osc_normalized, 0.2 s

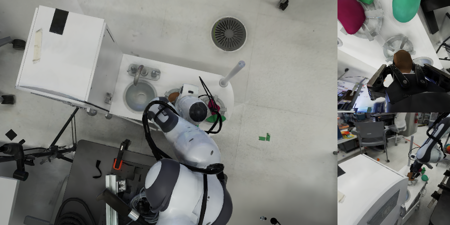R 595 3 76, 17 26 -95, -78 63 3, 51. Camera 434 -4 1351, 8 2 -100, 28 -96 0

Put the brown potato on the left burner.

[-0.003, -0.001, -0.024, -0.004, 0.005, 0.004, 0.74]
